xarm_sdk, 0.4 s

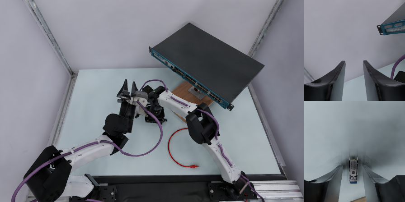R 368 -1 15, -1 15 -99, 100 8 0, 34. L 362 119 348, 90 -18 40, 3 -88 -47, 29. Camera -124 20 925, 56 2 -83, -2 -100 -3
right.set_servo_cartesian([367.8, -0.7, 14.5, -180.0, -8.7, 94.3])
right.set_gripper_position(329)
left.set_servo_cartesian([361.9, 119.0, 348.3, -49.7, -52.2, -135.0])
left.set_gripper_position(286)

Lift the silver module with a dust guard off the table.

right.set_servo_cartesian([368.3, -0.6, 14.6, -180.1, -8.7, 94.4])
right.set_gripper_position(0)
left.set_servo_cartesian([361.7, 119.2, 348.2, -49.7, -52.2, -135.0])
left.set_gripper_position(294)
